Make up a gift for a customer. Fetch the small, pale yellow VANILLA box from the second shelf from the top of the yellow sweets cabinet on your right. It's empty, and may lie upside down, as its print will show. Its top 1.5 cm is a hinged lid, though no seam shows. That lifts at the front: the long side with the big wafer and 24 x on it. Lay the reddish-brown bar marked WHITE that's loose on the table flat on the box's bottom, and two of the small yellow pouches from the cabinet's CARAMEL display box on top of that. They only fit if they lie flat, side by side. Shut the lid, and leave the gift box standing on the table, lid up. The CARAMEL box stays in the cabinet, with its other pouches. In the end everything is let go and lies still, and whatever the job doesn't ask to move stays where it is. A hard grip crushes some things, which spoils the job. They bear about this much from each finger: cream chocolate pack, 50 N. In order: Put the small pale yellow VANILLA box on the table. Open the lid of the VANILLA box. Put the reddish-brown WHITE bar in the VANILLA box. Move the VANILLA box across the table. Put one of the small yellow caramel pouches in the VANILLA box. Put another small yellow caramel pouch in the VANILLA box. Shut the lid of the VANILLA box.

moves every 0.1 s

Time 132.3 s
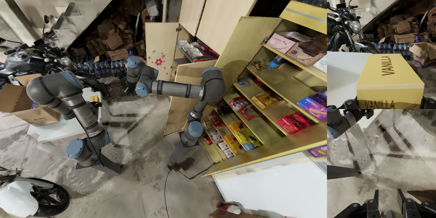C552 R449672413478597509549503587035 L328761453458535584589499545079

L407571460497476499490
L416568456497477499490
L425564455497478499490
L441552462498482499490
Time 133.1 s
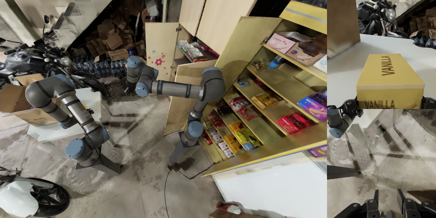C552 R449672413478597509549504587035 L300784439438537569574500567079

L497503497
L499502498
hold
hold
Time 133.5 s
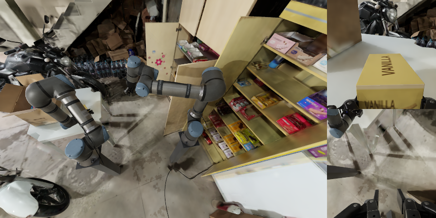C552 R449672413478597509549504587035 L300785438437537568574500568079

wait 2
L501504500
L501508500
L500508501
L500509501
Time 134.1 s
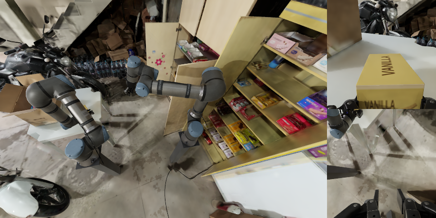C552 R449672413478597509549504587035 L300786438437538568574500568079

L500510501
L500510501
L500510501
L500510501
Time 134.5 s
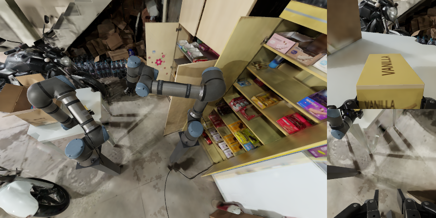C552 R449672413478597509549504587035 L300788438437538568574500568079

L500509501
L500508501
L500507501
L500507501
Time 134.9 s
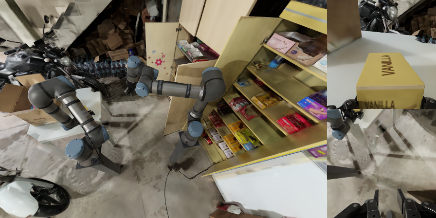C552 R449672413478597509549504587035 L300790438437537568573500568079

L500507501
L500506501
L500506501
L500505501
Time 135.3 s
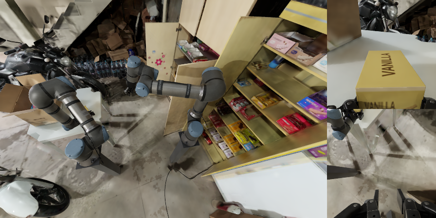C552 R449672413478597509549504587035 L300792438437537568573500568079

L500504500
L500504500
L500504500
L500504501
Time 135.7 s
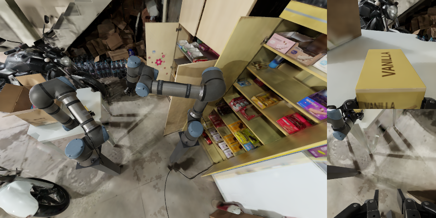C552 R449672413478597509549504587035 L300793438437537568573500568079

L500504501
L500504501
L500504501
L501504501
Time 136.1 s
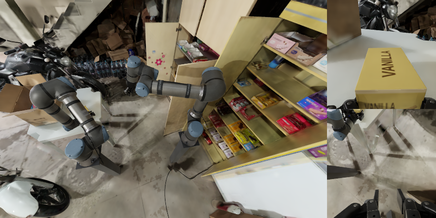C552 R449672413478597509549504587035 L300794438437537568573500568079

L501504501
L501504501
L500503501
L500502501
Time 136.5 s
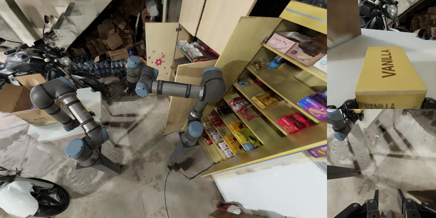C552 R449672413478597509549504587035 L300795438437537568573500568079

hold
hold
hold
R500500500500500500540 L501500500500501500514
R500499500500500500540 L501500500500501500508
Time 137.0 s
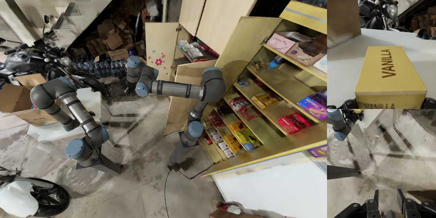C552 R449672413478597509549504587035 L300795438437537568574500568079

R500499500500500500540 L501500500500501500508
R500499500500500500540 L500500499500500500508
R500499500500500500539 L500500499500500500507
R500499500500500500525
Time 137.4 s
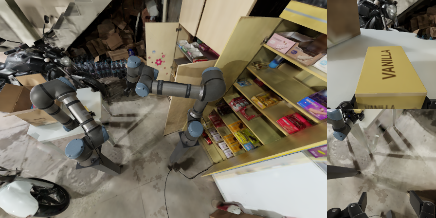C552 R449672413478597509549503587075 L300795438438537569574500567087

R499499500500500500513
R499499500500500500513
L507493492
L523479475
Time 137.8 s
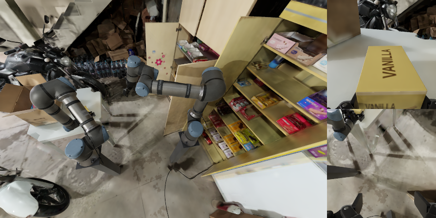C552 R449671413478597509549504587087 L301795437438538569574500567087

L539465458
L542460455
L534468463
L523478476
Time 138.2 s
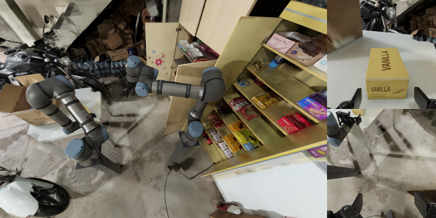C552 R449671413478597509549503587087 L309787427438538569574500567087

L512487487
L506493494
L502496498
L501497500
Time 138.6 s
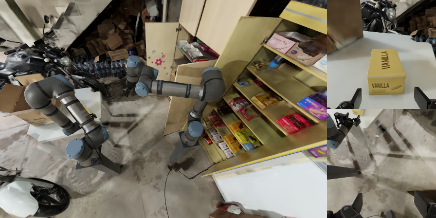C552 R449671413478597509549503587087 L312785425438538569574500567087

L500498500
hold
hold
hold
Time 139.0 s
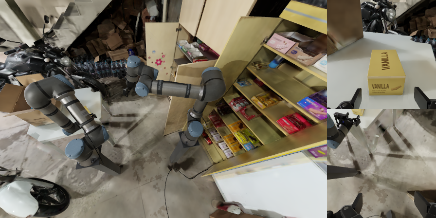C552 R449671413478597509549503587087 L312784425438537569574500567087

hold
hold
hold
hold
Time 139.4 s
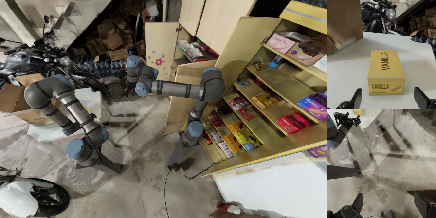C552 R449671413478597509549503587087 L312784425438537569574500567087

hold
hold
hold
hold
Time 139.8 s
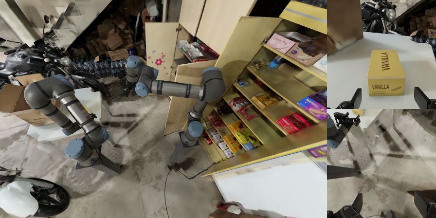C552 R449671413478597509549503587087 L312784425438537569574500567087

hold
hold
hold
hold
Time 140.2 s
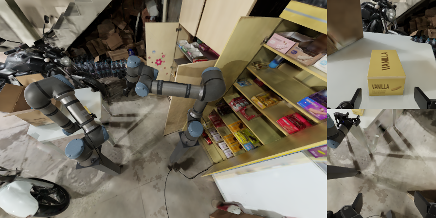C552 R449671413478597509549503587087 L312785425438537569574500567087

done
